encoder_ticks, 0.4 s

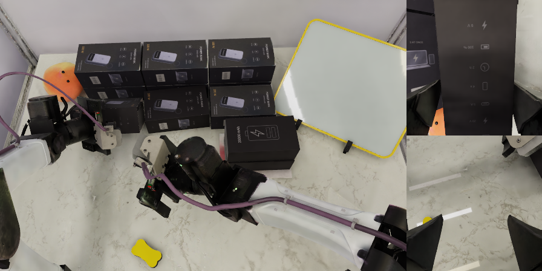R joints 55 96 64 3 -16 -8, 229 120 169, 23 87 -44, 96 -26 -1, 86. L joints 7 100 53 1 41 95, 443 275 84, 60 -59 -54, -69 -3 -72, 86. Camera -14 -11 850, 46 2 -89, 1 -100 -2
2679,3138,2778,2086,1864,1955,86,2133,3189,2652,2058,2519,3130,86

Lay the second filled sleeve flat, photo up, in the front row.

2679,3138,2778,2086,1864,1955,86,2135,3190,2652,2058,2510,3133,87
